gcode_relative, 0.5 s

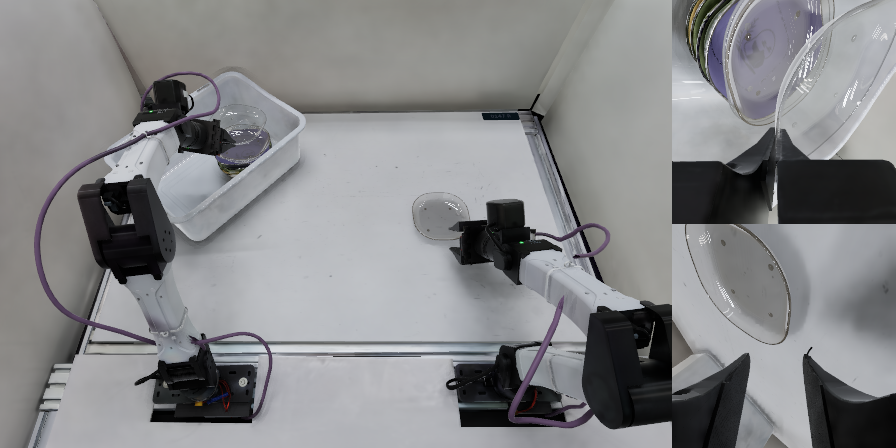R 302 -238 69, 60 4 -80, -80 -5 -60, 38. L 527 296 155, 60 -12 -79, 77 -18 61, 3. Camera -124 22 856, 51 2 -86, 0 -100 -2

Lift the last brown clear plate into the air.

T1 G91 G1 X15.7 Y-0.3 Z-19.2 A0.3 B-1.1 C0.0 S37.7
T2 G91 G1 X1.6 Y0.2 Z-21.5 A-0.5 B1.4 C-1.5 S0.0
